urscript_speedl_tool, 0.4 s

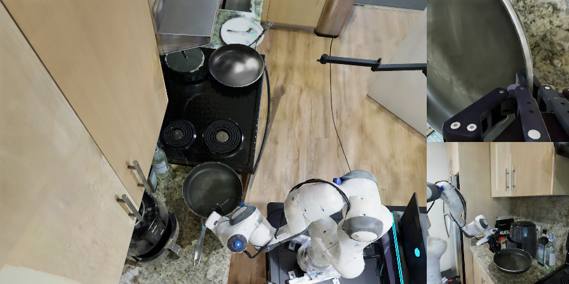R 19 1476 399, -17 85 50, 14 52 -84, 9. Camera 1602, 0 89 46, 100 0 0

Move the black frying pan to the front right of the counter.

speedl(in_tool([-0.007, 0.033, 0.010, 0.00, 0.02, 0.03]), a=5)
rq_move(255)
